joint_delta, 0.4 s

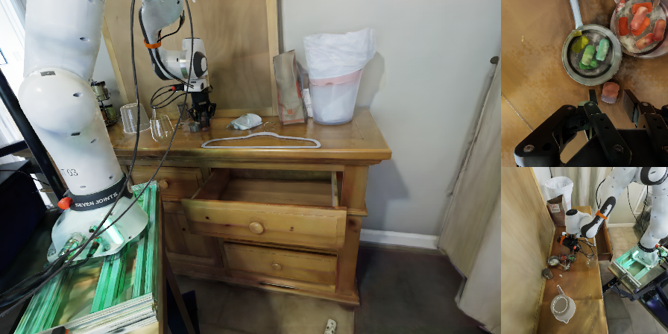R joints 20 26 36 -122 -17 146 136, 315 496 27, -5 11 -99, 94 35 -1, 36. Camera 208 -583 347, 24 85 -46, 94 -32 -11

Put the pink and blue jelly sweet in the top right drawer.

R515515485504483513512499
